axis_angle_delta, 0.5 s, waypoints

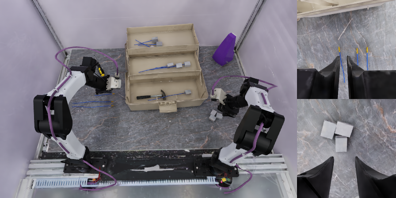R 273 -374 72, 22 39 -89, 95 -30 10, 39. L 366 213 112, 20 -58 -79, -97 2 -26, 10. Camera -166 -18 943, 50 3 -86, 2 -100 -2

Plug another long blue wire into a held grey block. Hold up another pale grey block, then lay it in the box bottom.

right gripper: 3.8
left position: -3.2 2.6 -3.9; rotation: -0.08 0.96 0.27 9.5; gripper: 1.0
